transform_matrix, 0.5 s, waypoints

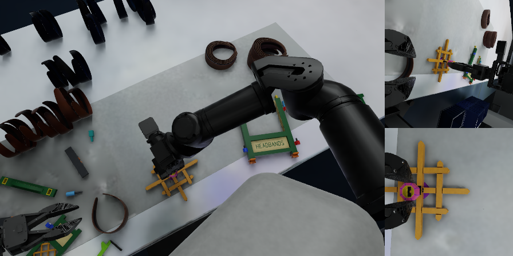R 344 11 59, -1 0 -100, 10 -100 0, 31. L 333 313 159, -4 -91 -41, -97 -6 23, 34. Camera 165 21 872, 34 -17 -93, -44 -90 0
right matrix: 0.995 0.096 -0.007 0.344 0.096 -0.995 -0.002 0.011 -0.007 0.001 -1.000 0.059; gripper: 0.031
left matrix: 0.238 -0.970 -0.039 0.333 -0.405 -0.063 -0.912 0.313 0.883 0.233 -0.408 0.159; gripper: 0.034

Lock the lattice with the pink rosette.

right matrix: 0.998 0.070 -0.006 0.346 0.070 -0.998 -0.001 0.015 -0.006 0.001 -1.000 0.057; gripper: 0.000
left matrix: 0.238 -0.970 -0.039 0.334 -0.404 -0.062 -0.913 0.312 0.883 0.233 -0.407 0.158; gripper: 0.035
